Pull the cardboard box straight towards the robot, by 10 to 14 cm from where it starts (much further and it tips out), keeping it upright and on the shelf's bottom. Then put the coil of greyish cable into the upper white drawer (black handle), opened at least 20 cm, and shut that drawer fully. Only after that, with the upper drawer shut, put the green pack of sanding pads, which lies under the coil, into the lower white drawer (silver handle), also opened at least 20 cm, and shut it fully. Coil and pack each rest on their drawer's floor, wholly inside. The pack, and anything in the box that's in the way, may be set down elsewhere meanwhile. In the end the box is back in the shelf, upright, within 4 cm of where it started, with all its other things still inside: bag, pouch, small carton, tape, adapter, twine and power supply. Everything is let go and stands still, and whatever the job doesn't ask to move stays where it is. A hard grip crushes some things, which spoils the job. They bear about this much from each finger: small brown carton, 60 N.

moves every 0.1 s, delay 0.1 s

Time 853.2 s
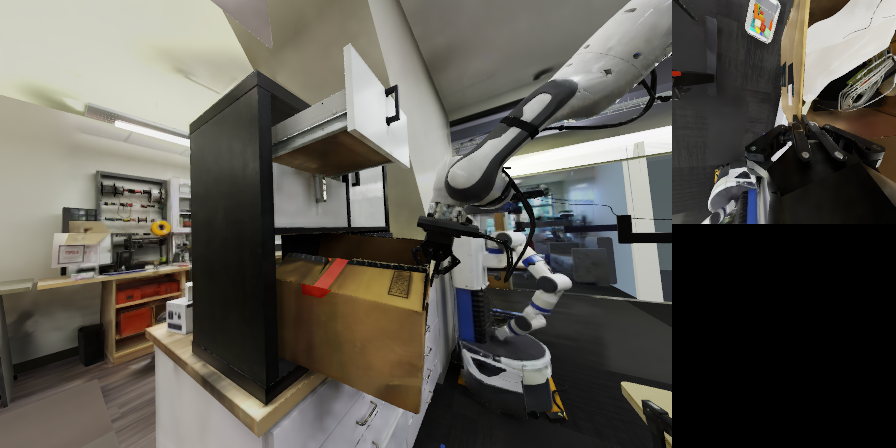C498 R563543402475596511412473540010e648429314

R484475512
R482472512502501502491
R479471510502502502491
R477470509503503502491
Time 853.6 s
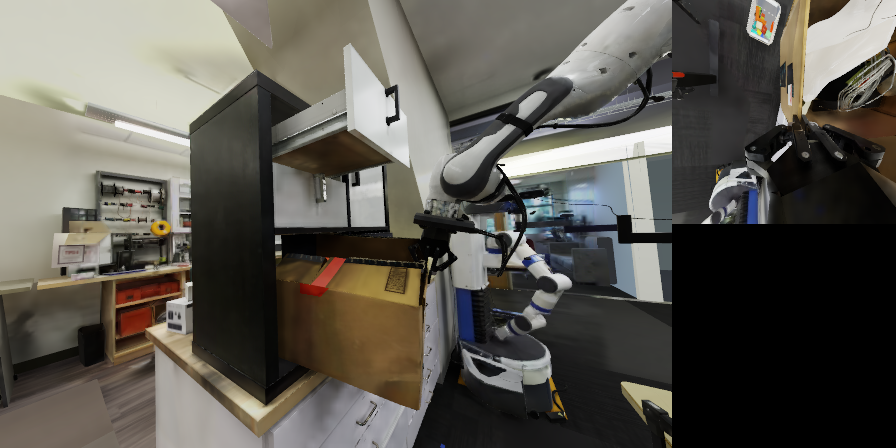C498 R562540403476597509412475541010e647429315

R477471507503504502491
R477473506504504502491
R477475504504504502490
R476477503505504502490
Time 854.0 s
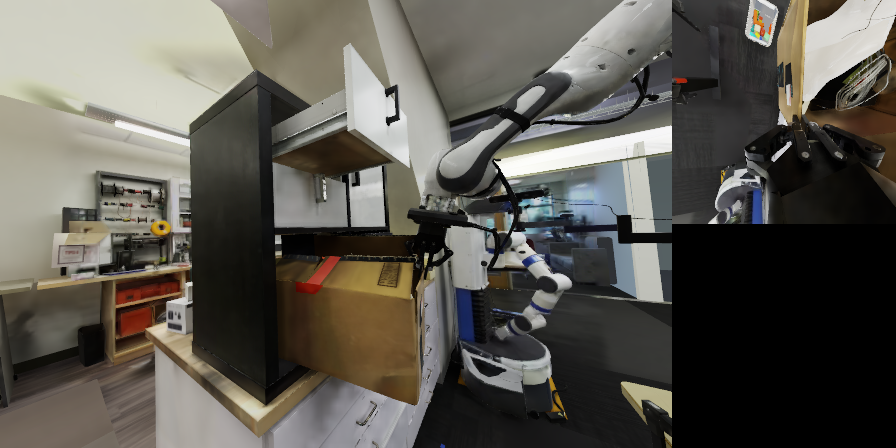C498 R559537402477597509414476544010e647429314

R475478502505504503490
R474480501505505503490
R473481501506505504490
R472482501506505504490
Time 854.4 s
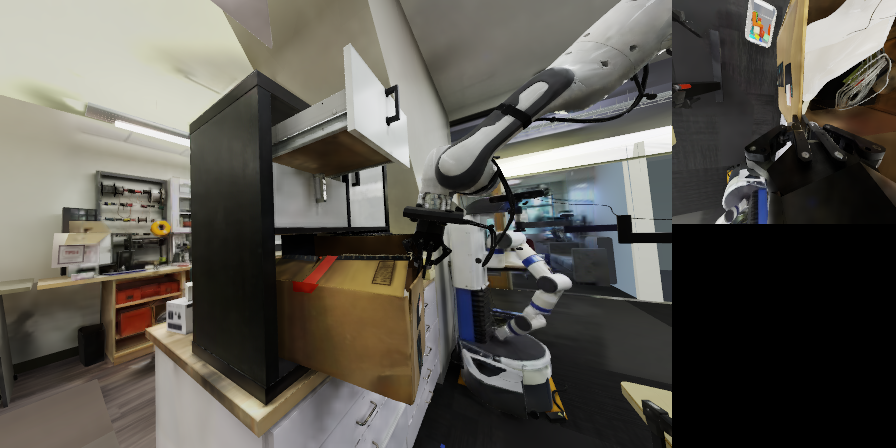C498 R558536400479597509415477548010e647429314

R471483502506505504490
R470484502506505504490
R469485503506505504490
R469485503506504504490
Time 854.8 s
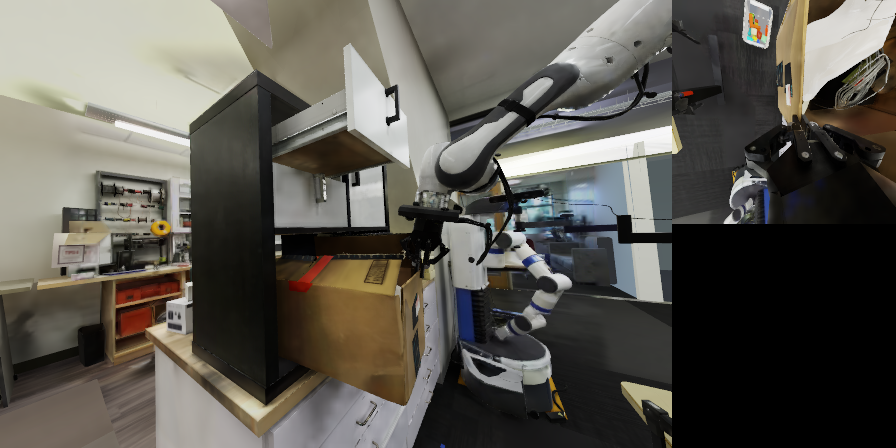C498 R555535398480597510418478552010e647429313

R500500500500500500490
R500500500
hold
hold
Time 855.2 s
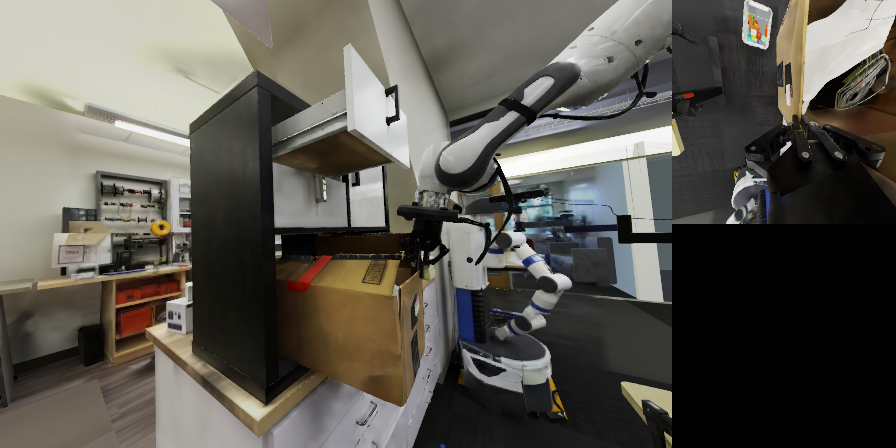C498 R555535398480597510418478553010e647429313

R499498502
R498496503
R496494503501499501490
R493491503
R492490504
R490488504501499502490
R489488505
R488488505502499503490
R488488505502499503490
R488488505502499503490
R488488505502499503490
R488488505502499503490
R488489505502499503490
R489490504
R488492503
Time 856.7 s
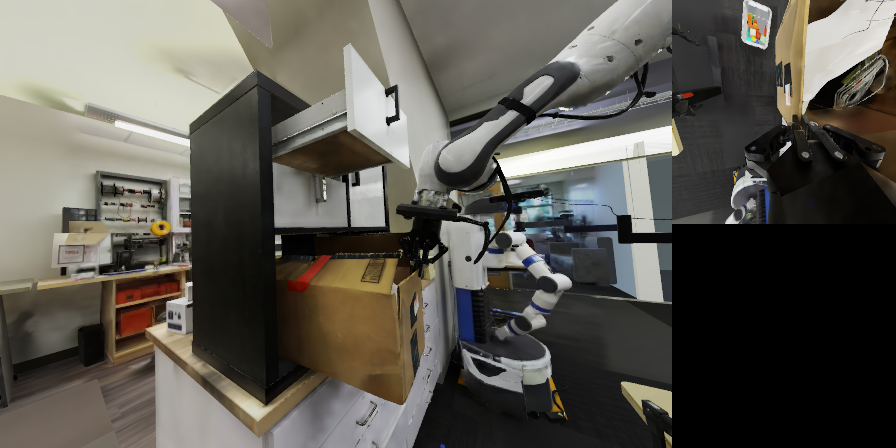C498 R554535398480597510418477553010e647429313

R485492502501501502490
R485492502
R485492502
R484492502
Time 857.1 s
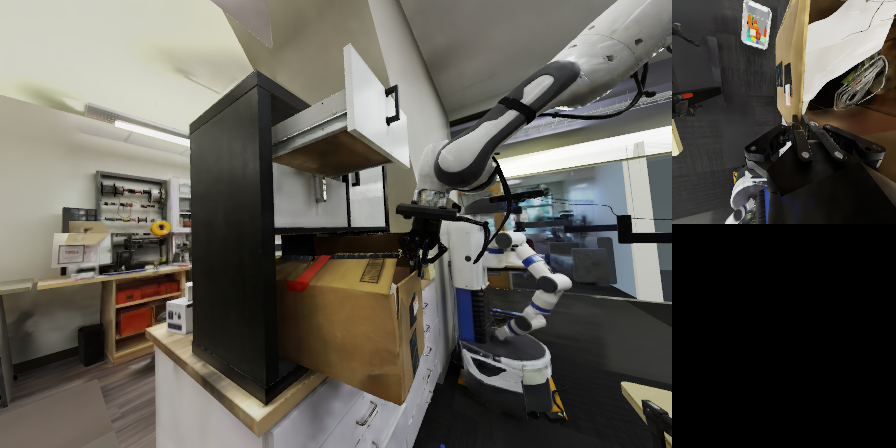C498 R554534398480597510418477553010e647429313

R482493502501502502490
R483493503501502502490
R484493503501502502490
R483493503502502502490
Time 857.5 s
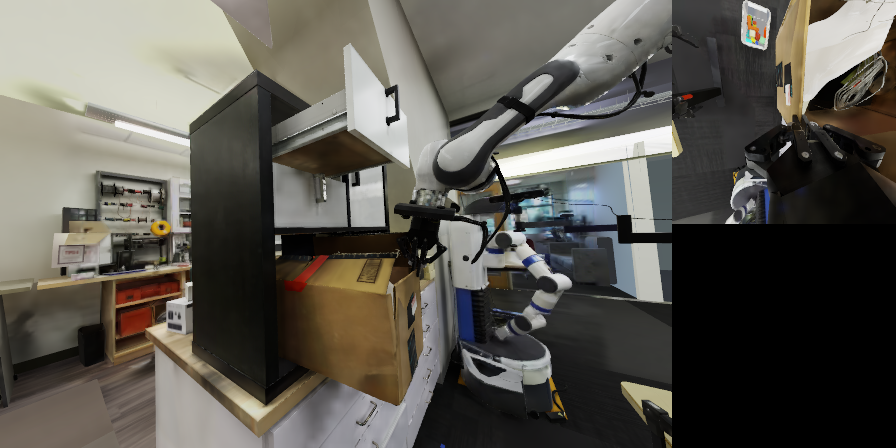C498 R553534397479597510418477553011e646429313

R482494503502503502490
R483494503502503502490
R484494504502502502490
R483494505502502501490
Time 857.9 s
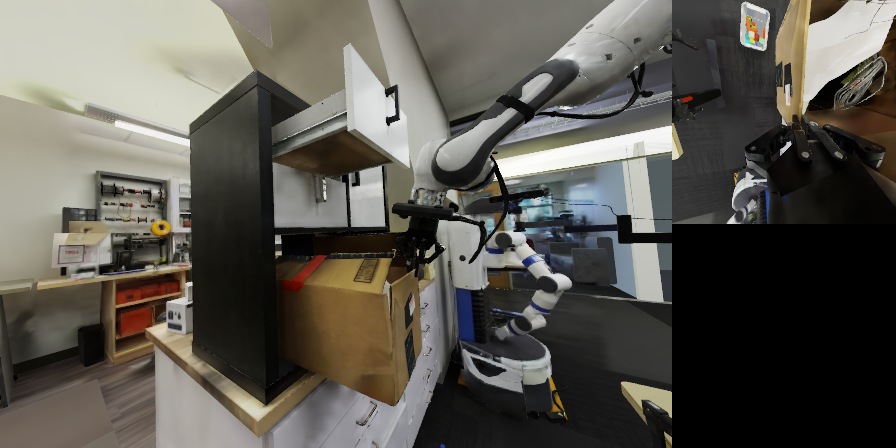C498 R551534396479597510419477554011e646429313

R482494505502503501490
R482494505502503501490
R484494505502502501490
R484494505502503501490
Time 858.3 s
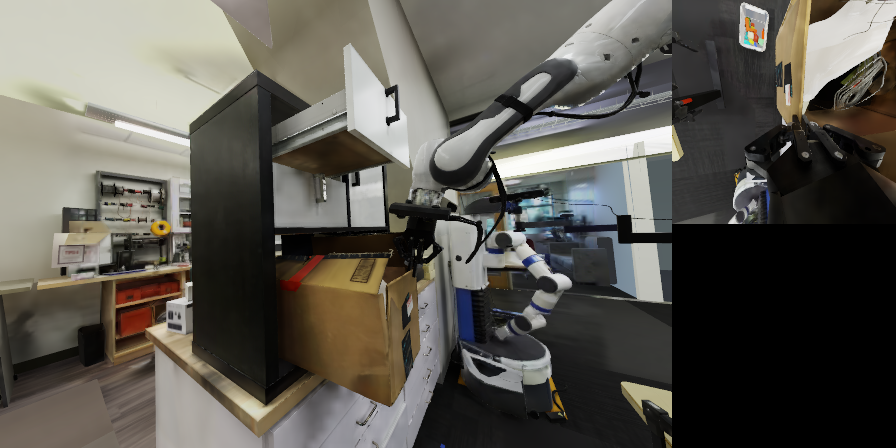C498 R550534396479597510420477555011e645429313

R483494505502503501490
R484495505502503501490
R486495506502503501490
R485495506502503501490
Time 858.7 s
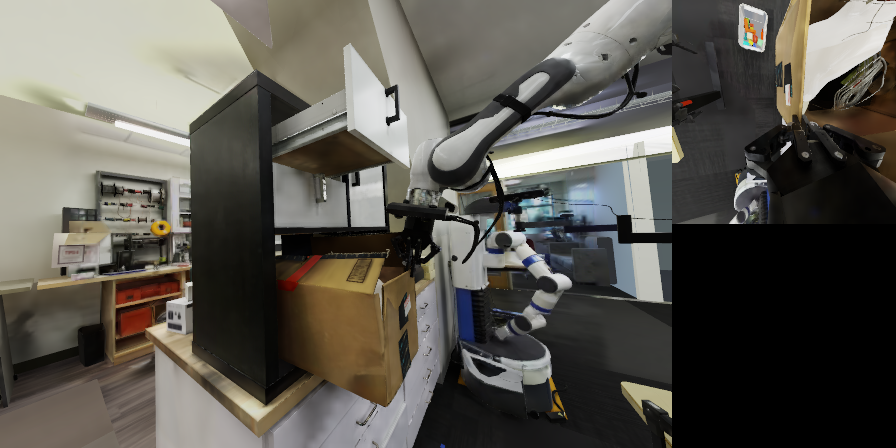C498 R548534395479597510420477556011e644429313

R483495505502503501490
R484495505502503501490
R485495506502503501490
R484495506502503501490
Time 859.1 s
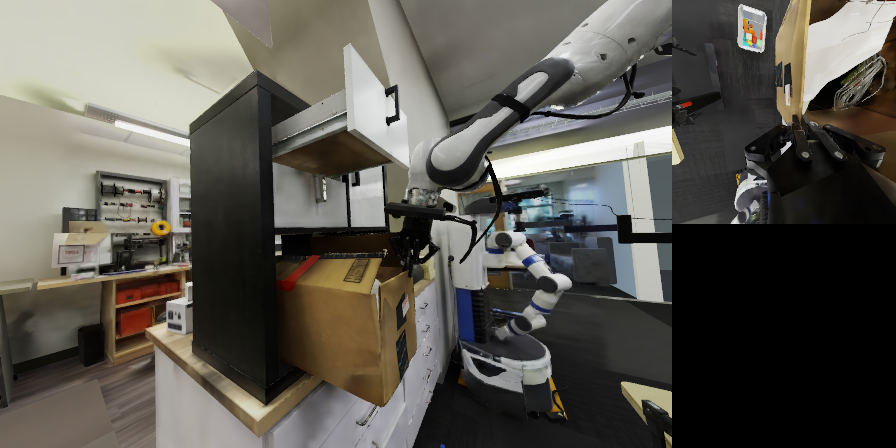C498 R547534395479597511421477557011e643429313

R483495505502503501490
R484495505502503501490
R485495506502503501490
R487495506502502501490
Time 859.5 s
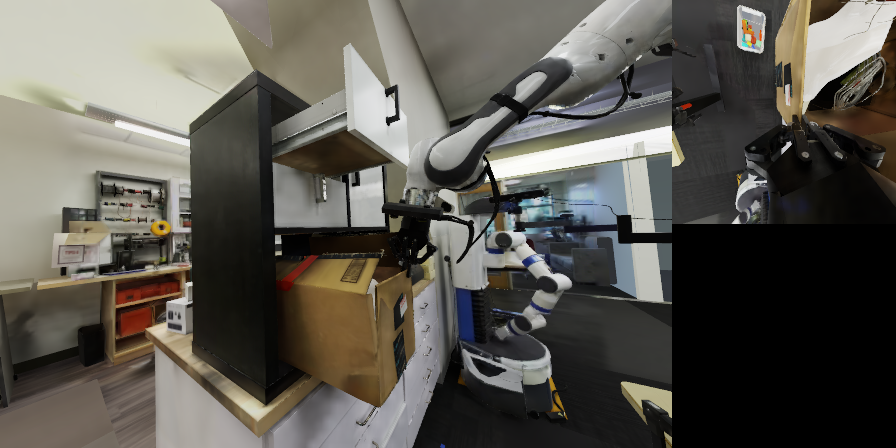C498 R545534395479597511421477557011e643430314

R488495507502502501490
R489496507502502501490
R489495506502502501490
R489495506502502501490
R489495506502502501490
R489495506502502501490
R489495507502502501490
R489495507502502501490
R489495507502502501490
R489495507502502501490
R489495507502502501490
R489495507502502501490
R492497505
R495498504501501501490
R499500502501500500490
R502501501500499500490
R502501501500499500520
R502501501500499500520
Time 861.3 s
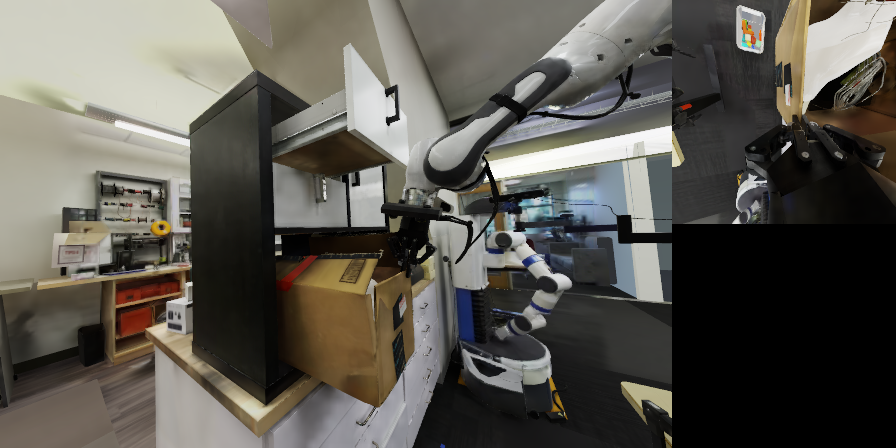C498 R545534395480597511421477557011e642430314

R502501501500499500520
R502501501500500500509
R503503500
R503503500
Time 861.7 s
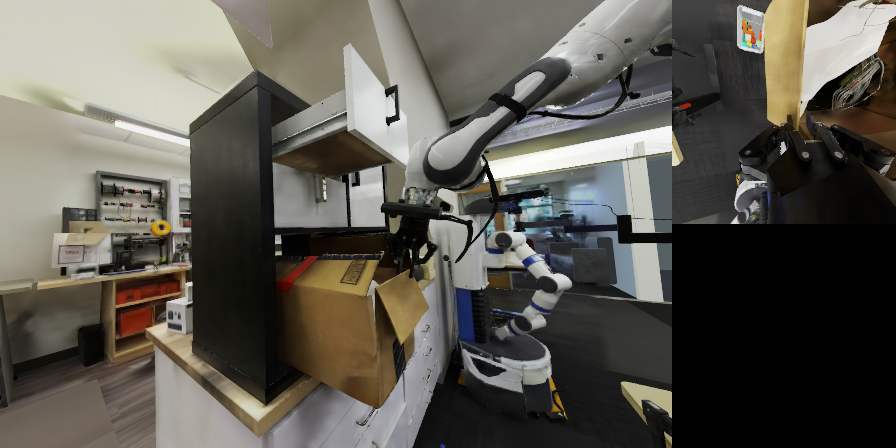C498 R545533395479597511421477557031e642430314

R503503500
R503503500
R503502500
R503502500
R503502500
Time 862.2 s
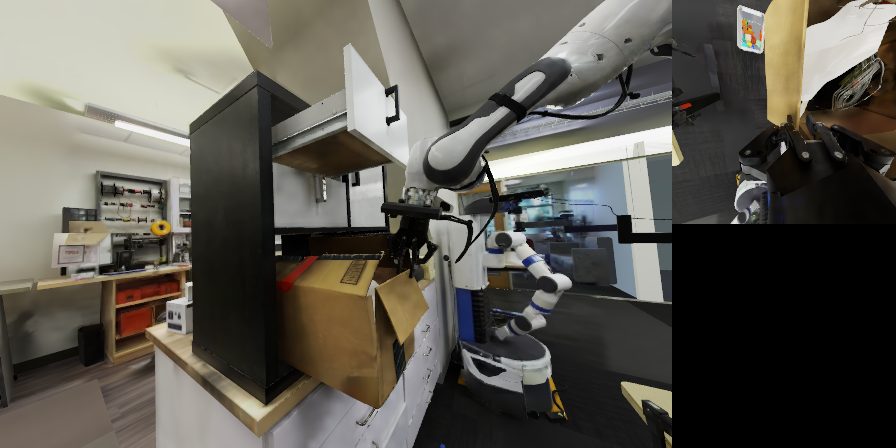C498 R545533395479597511421477557030e642430314

R505492503505501499500
R506482506510502498500
R505474509513504499500
R503467510514506501500
R493470511510509507500
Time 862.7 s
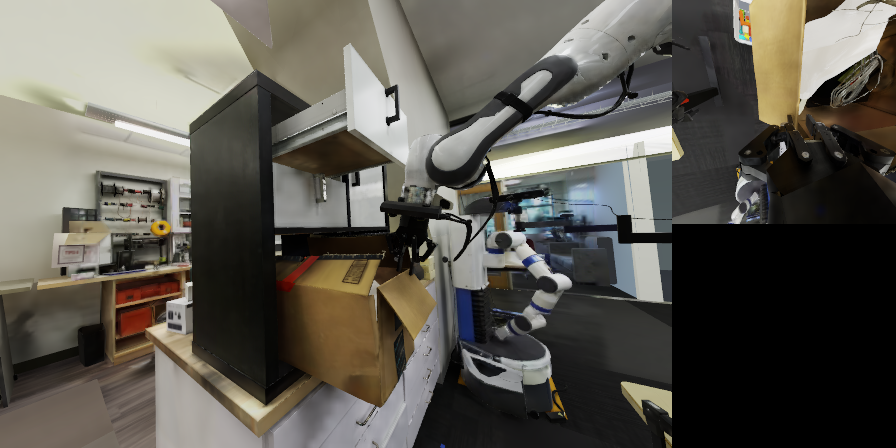C498 R545531397481597517421475556030e643429313

R487478512505511512500
R484489513500513515509
R481496513496514517509
R480505513493516517522
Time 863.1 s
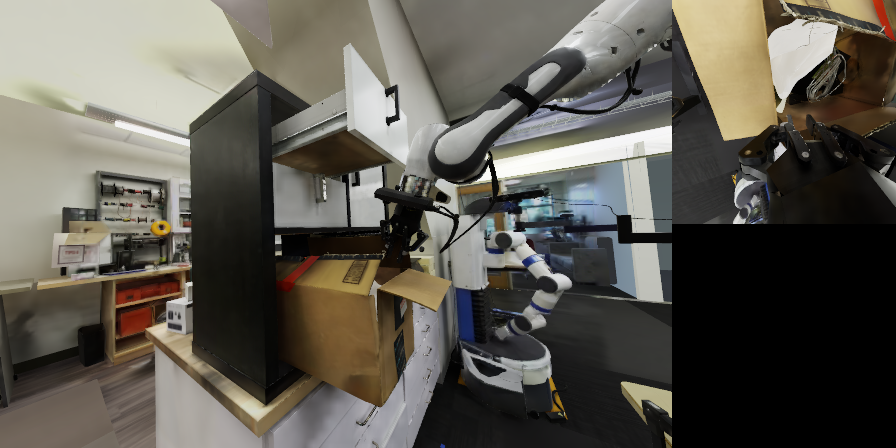C498 R538523400470592524432461562035e645429312

R479513513491516516513
R477519512490515515526
R475522511489515514514
R474523511489514512522
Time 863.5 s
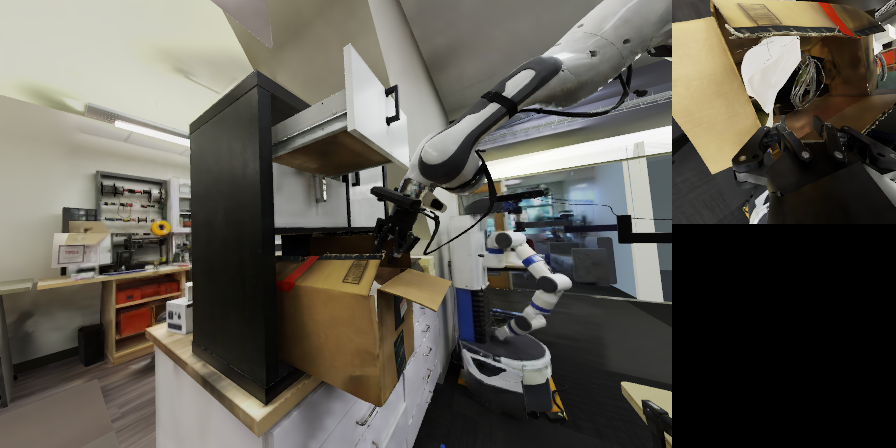C498 R531524403455587521451456576059e641430314

R472522511489512510510
R473522511490509506513
R475521510491507504500
R478519508492505502500
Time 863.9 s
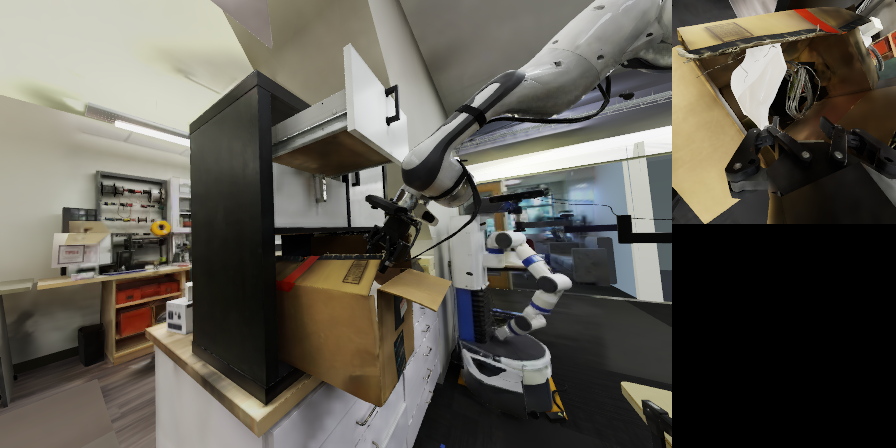C498 R524528404448583518465460585076e634432317

R484515505494503500500
R487513503495501500500
R489511501495501500500
R490511501494501500500
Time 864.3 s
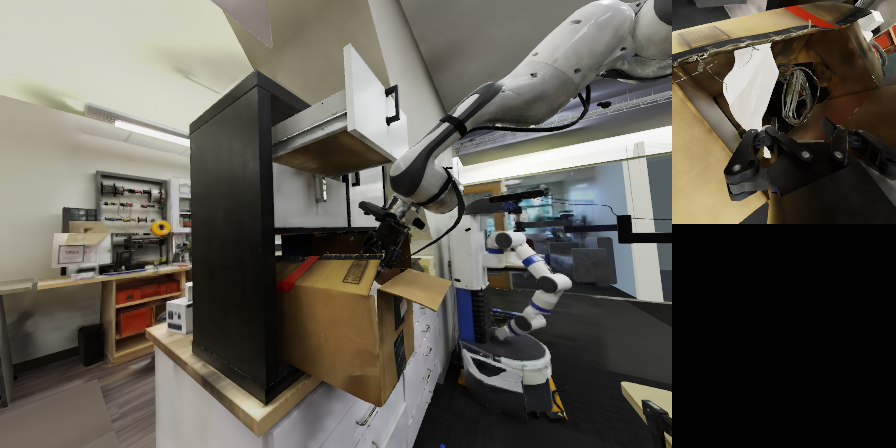C498 R519533406447583516470464588080e627434320

R491511501494501500500
R491511502495501500500
R491511502495501500500
R493511502495501500500
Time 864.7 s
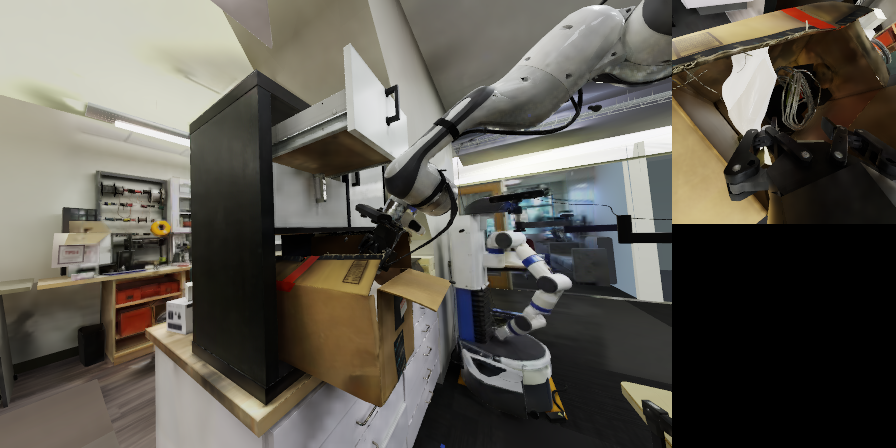C498 R516534406446583514472466590080e625435321

R495509501496501500500
R497508501497500499500
R499506501497500499500
R499506501497500499500
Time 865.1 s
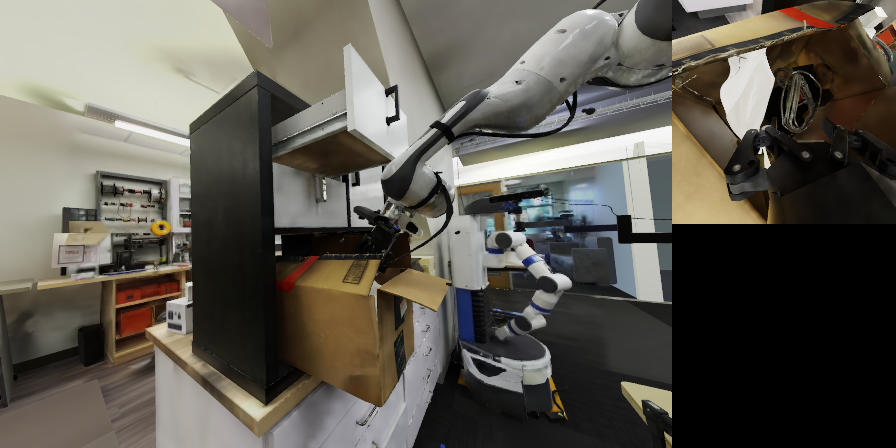C498 R515535407446583513473468591080e623436321

R500506501497500499500
R500506501497500499500
R500505501
R500504501
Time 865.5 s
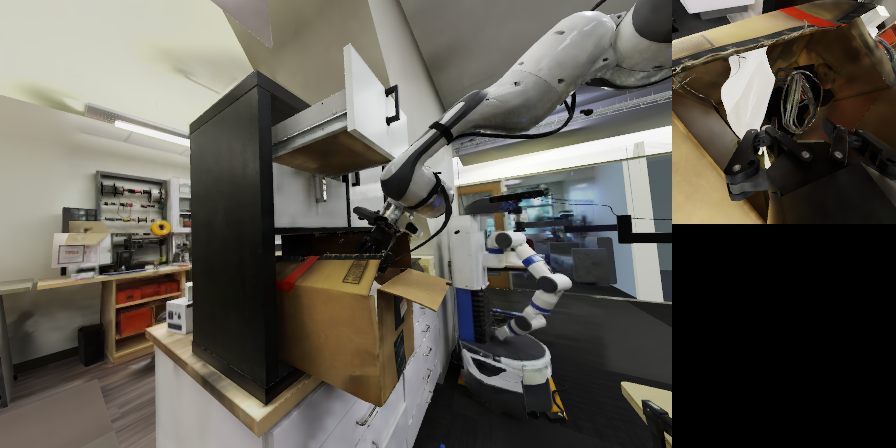C498 R515536407446583512472469591080e623436322

R500502501
hold
hold
hold
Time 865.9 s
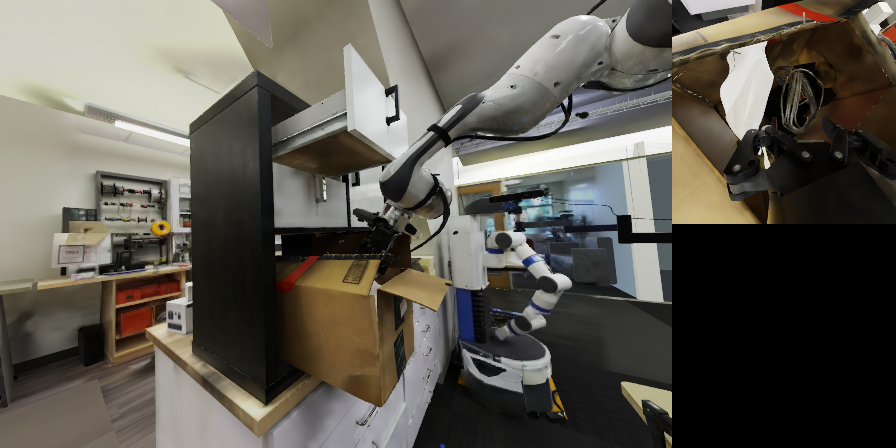C498 R515537407446584511472470591080e622437322

hold
R500501499505497499500
R499502500510494497500
R498504500514491496500
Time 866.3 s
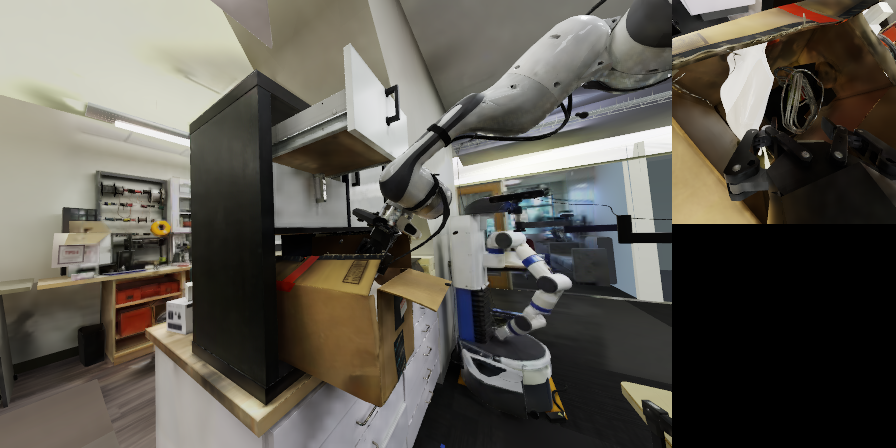C498 R514537407446584511472470591080e622437322

R499506501517489495500
R500508500518488495500
R502508499519488494500
R503508498519488494500
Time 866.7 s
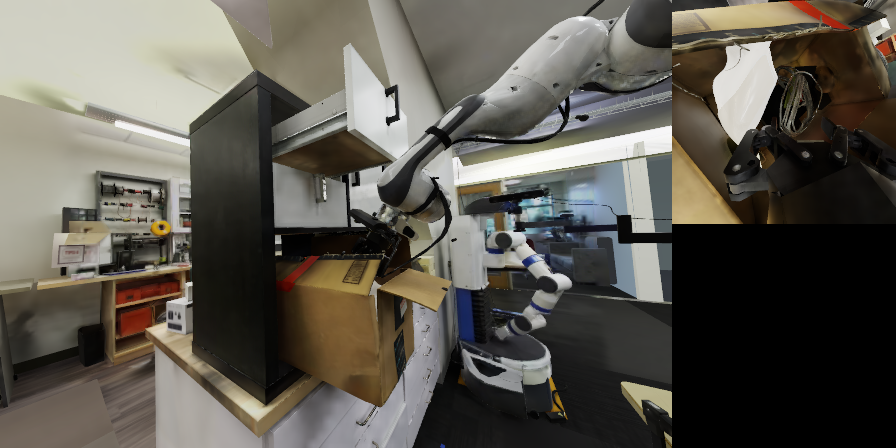C498 R512538408447583517463459584080e620438322

R503508498518488494500
R501510499515490495500
R500511500511493496500
R498513502508495497500
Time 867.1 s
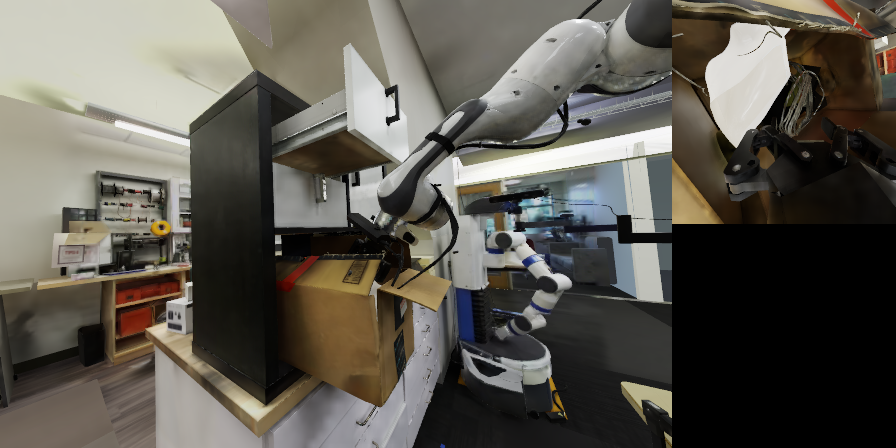C498 R511539408449583524455451574080e619438322

R497514504506496498500
R495513505505497498500
R494511507505498499500
R493508508504498500500
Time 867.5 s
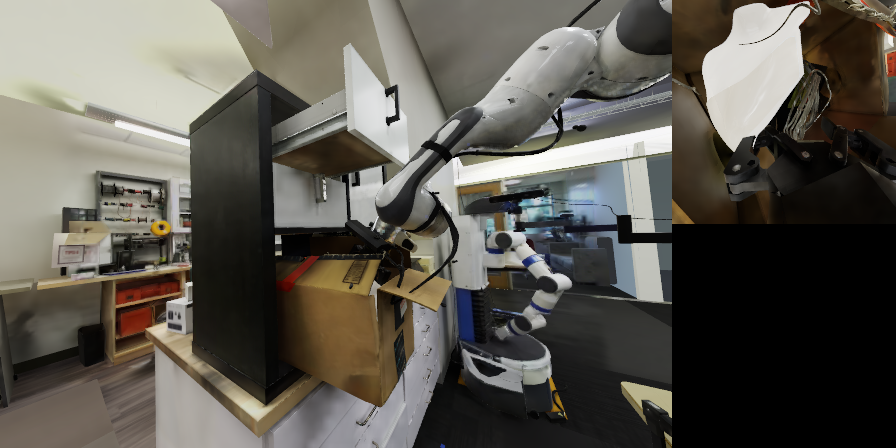C498 R510544408450583525452449571080e616440323

R495504507504498500500
R495503507504498500500
R495503507504498501500
R495504507503498501500
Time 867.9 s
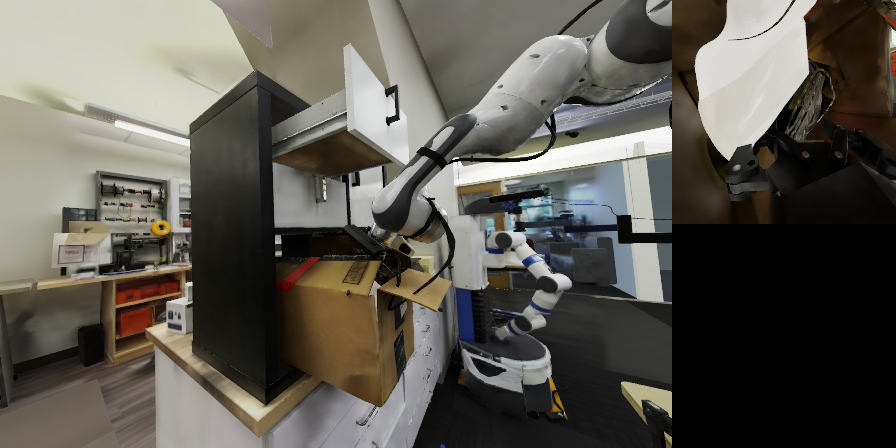C498 R509547409451583526451449571080e614442324

R495504507503498501500
R497502507503499500500
R498501506503499500500
R498500505503499500500
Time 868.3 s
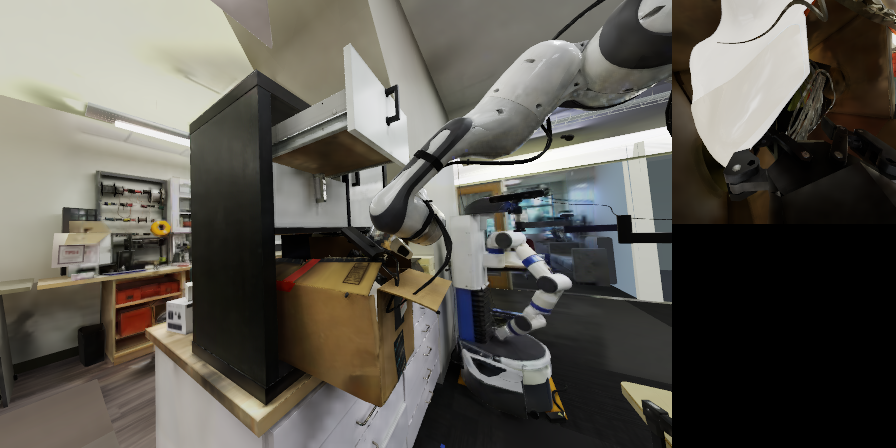C498 R508548409450583525451449571080e613442325

R499500505503499500500
R499500504503499500500
R499499504503499500500
R499499504503499500500
R499499503
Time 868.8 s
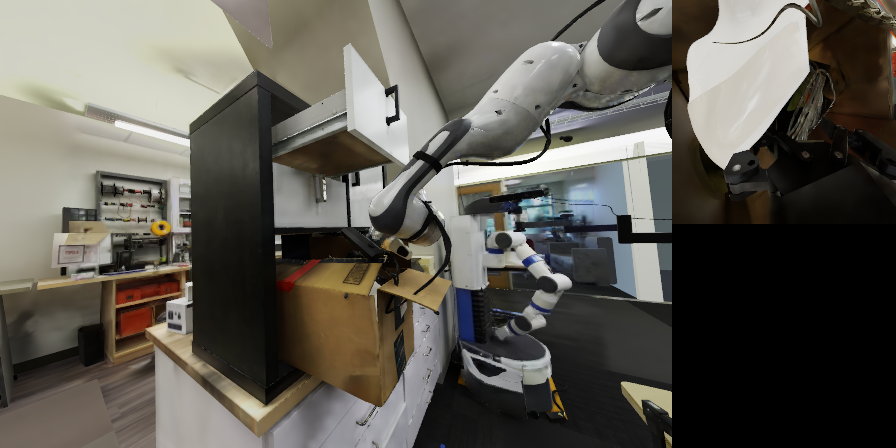C498 R507548410450583526451448570080e612443325

hold
hold
hold
hold
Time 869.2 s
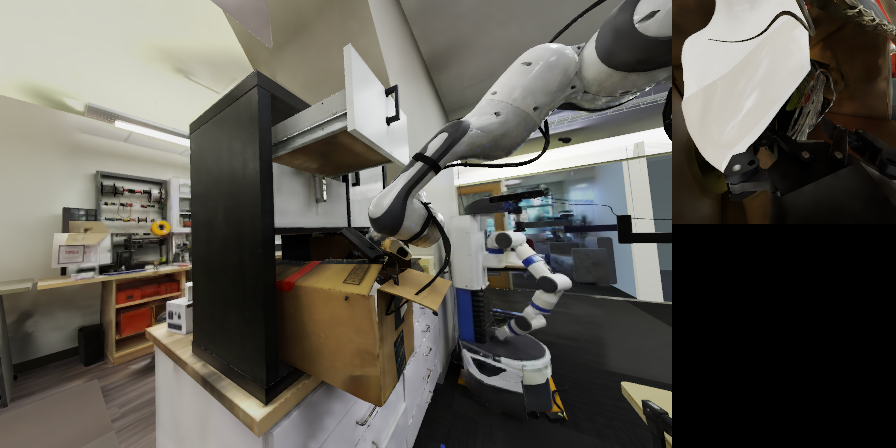C498 R507548411450582527450447569080e612443325

hold
hold
hold
hold
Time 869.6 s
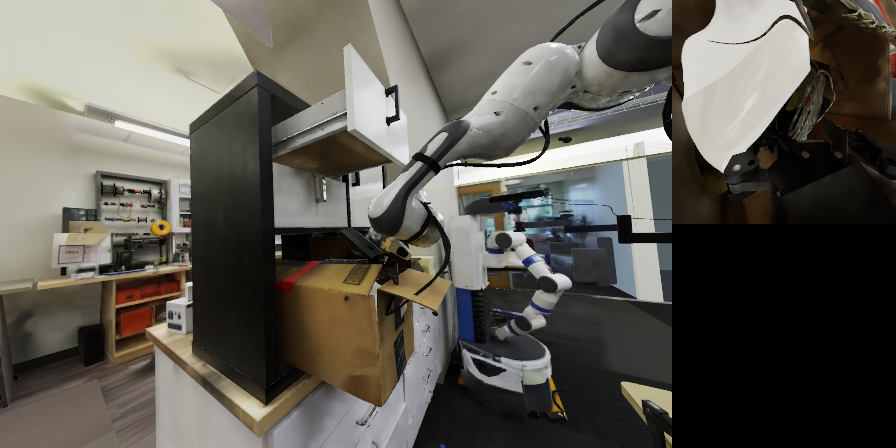C498 R507548411450582527450447569080e612443325

hold
R501499500500500500460
R501499500500500500460
R501500500500500500460
